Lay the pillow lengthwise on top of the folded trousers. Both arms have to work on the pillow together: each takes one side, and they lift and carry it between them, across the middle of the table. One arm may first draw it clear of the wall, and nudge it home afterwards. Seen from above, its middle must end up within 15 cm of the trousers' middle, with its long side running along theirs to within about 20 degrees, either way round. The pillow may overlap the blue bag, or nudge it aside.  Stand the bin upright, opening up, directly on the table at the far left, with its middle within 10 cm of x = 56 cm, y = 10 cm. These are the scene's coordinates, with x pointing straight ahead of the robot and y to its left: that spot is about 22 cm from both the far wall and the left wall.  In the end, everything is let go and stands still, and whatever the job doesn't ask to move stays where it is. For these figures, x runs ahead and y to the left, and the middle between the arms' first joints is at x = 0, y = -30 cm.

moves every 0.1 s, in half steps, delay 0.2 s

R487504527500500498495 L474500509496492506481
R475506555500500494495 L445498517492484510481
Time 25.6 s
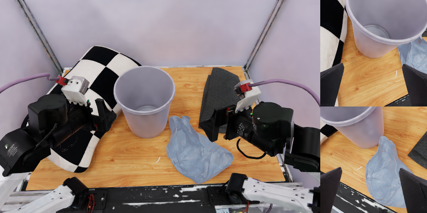C555 R543625331450539578587522544088 L459630339541539582591480463088

R462508578500498492500 L423496524489476514487
R455504564502492494500 L443486515494486510500
R445500563504486494495 L447482510495490512482
R447494566506486496495 L445484511493490512481
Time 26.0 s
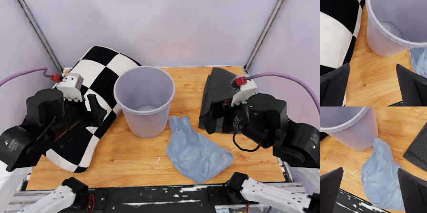C555 R542627338456543579590520539084 L450632343529546584596483476069

R448488580508490498500 L427482519491484516486
R461484566508494500500 L443480513495488512500
R457478568510492500495 L449484520497492512483
R459466570514492503495 L449492528495492512483
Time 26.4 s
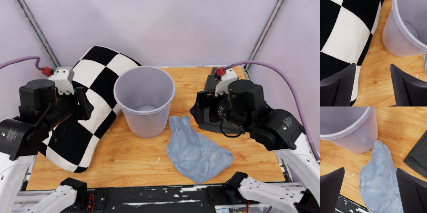C555 R535633349457549576590516541080 L438633348514553583599489490051

R458460584516494503500 L434488541497486512488
R467460568516496505500 L450484534500490510500
R463466570514494503495 L460488542502494508490
R463466572514494501495 L461486552506496506490
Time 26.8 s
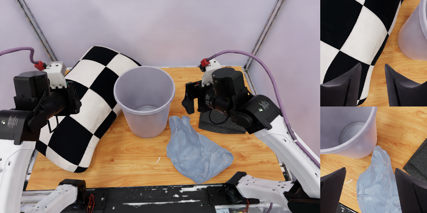C555 R529635360457552574590513543075 L429635353504560580600494500034

R458462588516496501500 L451484570508492508492
R467468572514496501500 L463478562512494507500
R469472571512496501494 L471476571516496505494
R468466575514496501494 L470472577520496505494
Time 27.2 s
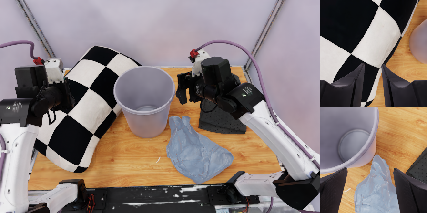C555 R524635368457552574589511544071 L423639358499564577600497504024

R462462588514496501500 L464478592520494505500
R467468572514498501500 L472478579518496505500
R469478571510496498495 L472478581520496505495
R469476573510496498495 L472472583522496505495
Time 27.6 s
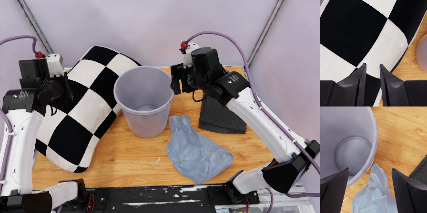C555 R519636380458554573589508545065 L419643369495564576600498508018

R464470588512496497500 L465476596524494505500
R473478571510498496500 L470478581520494503500
R479502555502498494500 L468476585520494505500
R486512545496498492500 L466468586522492505500
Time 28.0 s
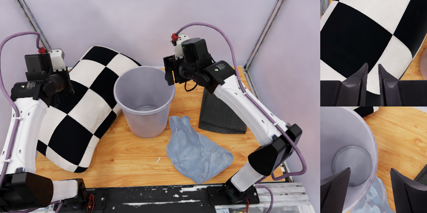C555 R513637391459554574589505546061 L416647380493563577599498510014

R484514549494498490500 L461470600524492505500
R490512542494498492500 L468472583522492503500
R497510522496498494500 L466476580520492503494
R506496506 L466470584522492505494
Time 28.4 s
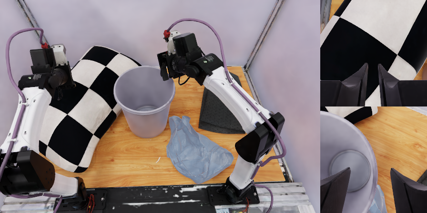C555 R510640397461557572589503546061 L413649389492562578599498512014

R508478502 L461468598524490505500
R506474504506498502500 L466470582520490505500
R506474504506498502500 L466476580518492503500
R504474504506500502500 L466474584520492503500
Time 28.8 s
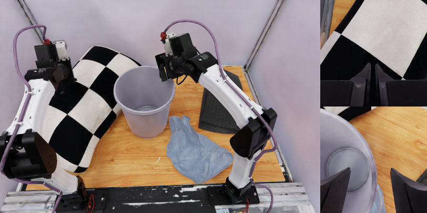C555 R510644398462561570589502546061 L410654401490561579599499514005

R502480502 L463474598520492503500
R500488500 L468476581518494503500
R500496498 L472482581516496503495
L474482583516498501495
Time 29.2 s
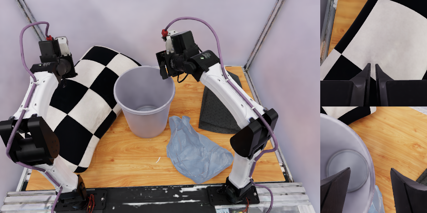C555 R510641399462559571589502546061 L407657412488560579599499515005

L473478599518500501500
L476478581516500501500
L480488577512502503500
L486488579510506500500
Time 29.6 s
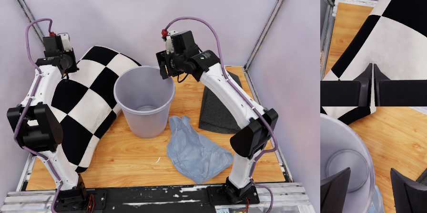C555 R510641399462559571589502546061 L404660423488559580599499516000

L490484590512510501500
L493492570508510500500
L496504552502510500500
L496500542500510500500
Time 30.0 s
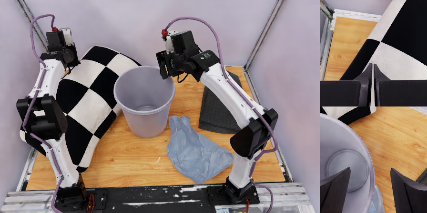C555 R510641399462559571589502546061 L403662436489556582599498514000

L496490544504510500500
L496492538502510500500
L497498528500508500500
L495494524502508502500
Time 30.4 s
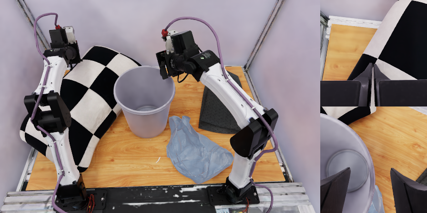C555 R510641399462559571589502546061 L403665442492557582599498511000

L495492518502506502500
L495492516502506500500
L495494518500506500500
L495496518500506500500
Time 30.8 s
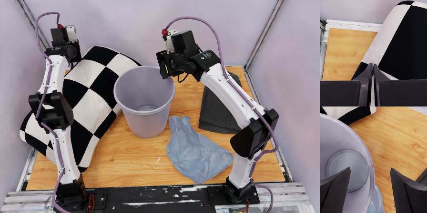C555 R510640399461559571589502546061 L403666445493557582600499509000

L495496512
L496494504
L498492498
L498492498
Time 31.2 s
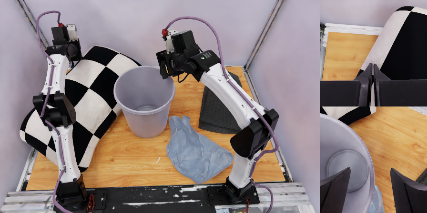C555 R510640399461559571589502546061 L403666448494557582600499508000

L496492500
L496492500
L498492500
L496492502
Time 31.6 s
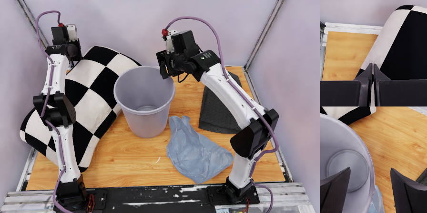C555 R510640399461559571589502546061 L403666448495558581600499507000

L498494502
L498494502
L498496502
hold
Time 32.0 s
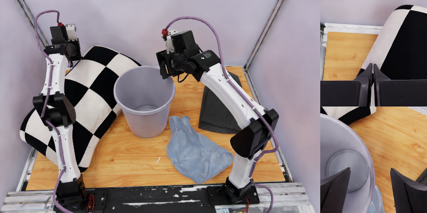C555 R510640399461559571589502546061 L403666447496558581600498506000

L498496502
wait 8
R500522502
R500542502
R500540502
R496534506
R494520510506498504500
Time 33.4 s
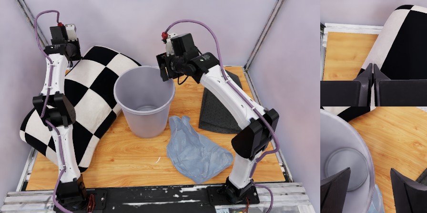C555 R511647397463562569589502546061 L402666447496558581600498506000

R494520510508498504500
R494514508506500504500
R494508510506500504500
R494504510506500504500
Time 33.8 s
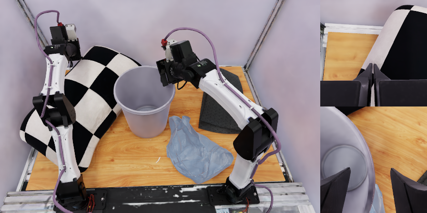C555 R511651398463562569589502546061 L402666448496558581600498506000

R496510506506500504500
R498514504
R498514504
R496508506506500504500
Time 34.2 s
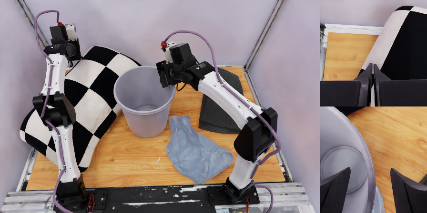C555 R510654398462561570589502546061 L402666448496558582600498506000

R496504508506500504500
R496498506504500502460
R496500506502498502460
R496502504502498502460
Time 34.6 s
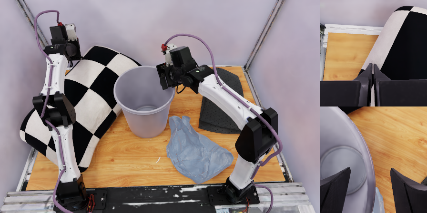C555 R511655398462559571589502546050 L402665448496557582600498506000

R498508504500500500478
R498508502500500500483
R500508502500500498490
R502508504500500498490
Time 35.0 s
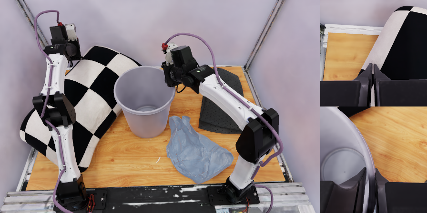C555 R510654398460558571588504547011 L402665448496557582600498506000

R502508504500500498490
R500508502
R500508502
R500508502
R502508504
R502508502
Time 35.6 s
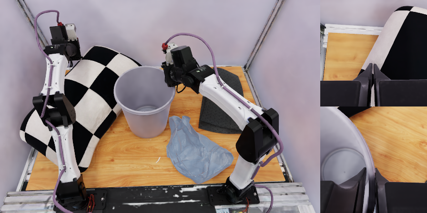C555 R510654398460558571588504547011 L402665448496557582600498506000

R500508502
R500508502
R500508502
R500478500
R498446498
R489440471500492498490
R481438443500486498490
R470456414502480500491
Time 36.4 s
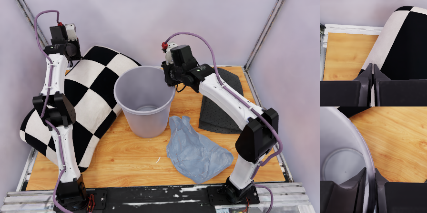C555 R510652399460559570588503547011 L402665448496557582600498506000

R461462392500476500491
R468468404500478502491
R470476408498478502491
R470486410498478502491
